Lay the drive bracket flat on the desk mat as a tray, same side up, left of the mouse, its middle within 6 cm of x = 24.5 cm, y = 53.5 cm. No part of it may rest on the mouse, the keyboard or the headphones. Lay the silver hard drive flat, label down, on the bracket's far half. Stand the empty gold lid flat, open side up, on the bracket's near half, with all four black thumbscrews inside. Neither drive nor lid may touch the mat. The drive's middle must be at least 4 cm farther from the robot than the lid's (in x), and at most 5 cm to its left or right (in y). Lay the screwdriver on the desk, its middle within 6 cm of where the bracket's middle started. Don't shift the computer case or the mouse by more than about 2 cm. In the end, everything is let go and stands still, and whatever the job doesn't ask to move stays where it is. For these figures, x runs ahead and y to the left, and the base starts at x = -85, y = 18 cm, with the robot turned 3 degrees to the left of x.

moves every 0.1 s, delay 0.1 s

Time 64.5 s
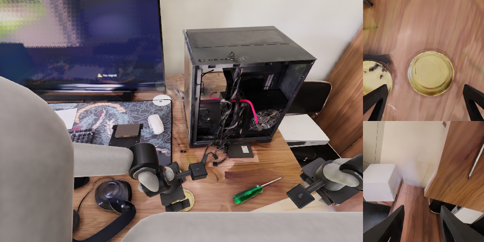C546 R596629304520598508460501592041e616516245 L500644310532594510526502403089e423547281

L501498496
L501498496
L501498496
L500499496
L500500497
hold
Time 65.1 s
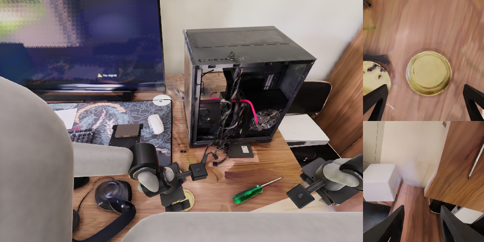C546 R596629304520598508460501592041e616516245 L500644309532594509525501403089e423547281

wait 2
L502508499
L503515498
L502516498
L504513498
L503511502
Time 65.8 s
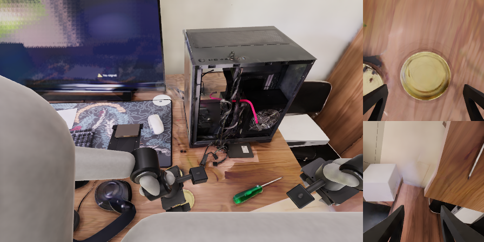C546 R596629304520598508460501592041e616516245 L501648308532594508525500403089e424550282

L502511502
L502509503
L502507503
L502507503e500511497
L502508504e500512497
